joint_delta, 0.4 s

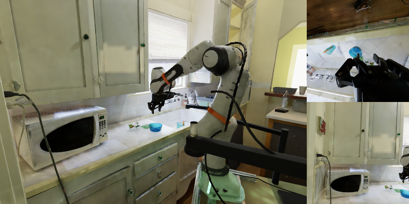R joints -35 -18 5 -139 -12 137 11, 427 -284 220, 14 -29 -95, 58 80 -15, 58. Camera 8 795 549, 37 -90 -21, -93 -38 0

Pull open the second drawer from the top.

R464502567427361492625499
